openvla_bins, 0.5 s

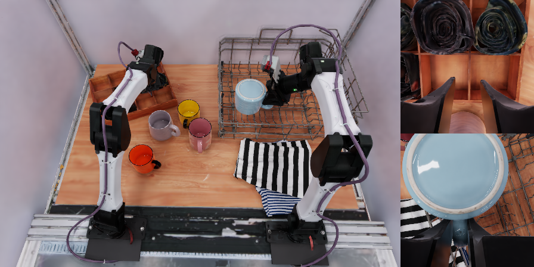R 224 -118 900, -70 11 70, 33 -82 46, 16. L -205 -187 1097, -21 -9 97, 94 -31 17, 36. Camera 948, -2 -50 -86

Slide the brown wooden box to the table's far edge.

137 134 165 131 119 112 0 129 145 159 127 128 128 105
